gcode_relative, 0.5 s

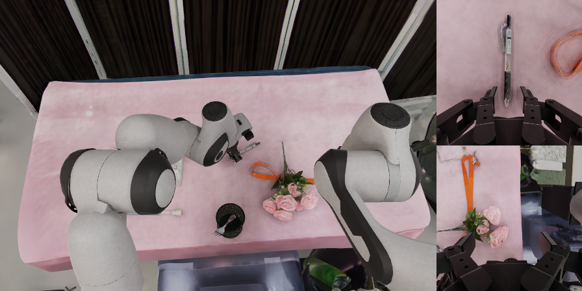R 327 -248 293, -3 1 -100, -100 0 3, 85. L 555 17 34, 9 -17 -98, -87 -50 0, 31. Camera -13 54 1158, 47 1 -88, 0 -100 -1

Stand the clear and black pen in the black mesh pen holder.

T2 G91 G1 X2.6 Y-2.0 Z-11.8 A0.0 B0.0 C0.0 S31.5
